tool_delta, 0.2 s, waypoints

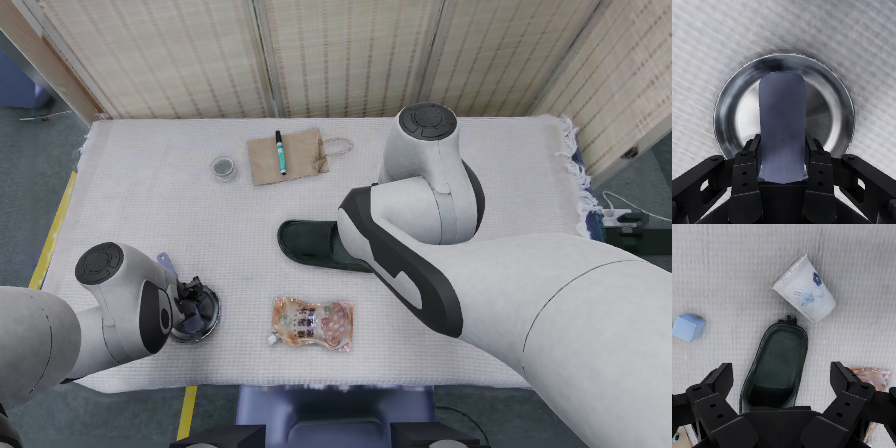R 110 691 286, 0 100 0, 6 0 -100, 85. L -343 846 155, 0 100 0, -85 0 -52, 35. Camera 880, 0 92 38, 100 0 0

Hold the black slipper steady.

R500500500500500500501 L495501500500500500465
